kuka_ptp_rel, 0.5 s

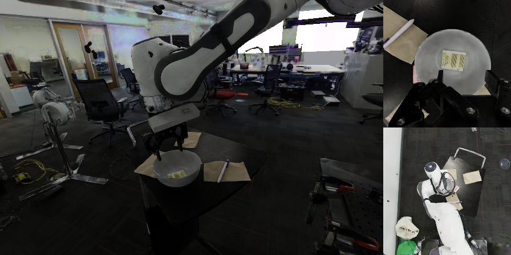R joints 0 40 12 -87 -15 122 52, 683 107 118, -6 -9 -99, 56 82 -11, 75. Camera 378 542 455, 41 -81 -42, -90 -43 -4

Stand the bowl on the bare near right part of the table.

PTP_REL {A1 5.00, A2 7.63, A3 -1.15, A4 13.79, A5 -1.23, A6 -7.95, A7 -0.55}
GRIP(74.4)
